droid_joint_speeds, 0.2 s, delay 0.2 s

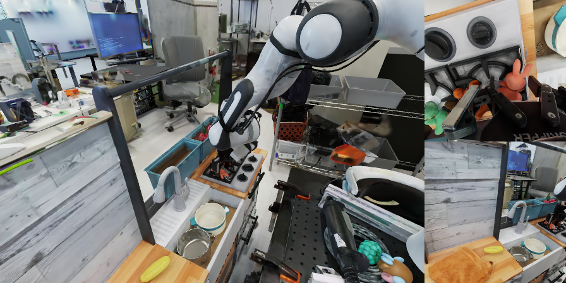R joints -16 63 -5 -93 16 162 -21, 624 -233 45, 11 -1 -99, 19 98 1, 65. Camera 306 434 644, 41 -75 -52, -88 -48 0

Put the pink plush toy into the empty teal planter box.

[0.01, 0.00, 0.00, 0.00, 0.01, 0.03, 0.01, 0.72]
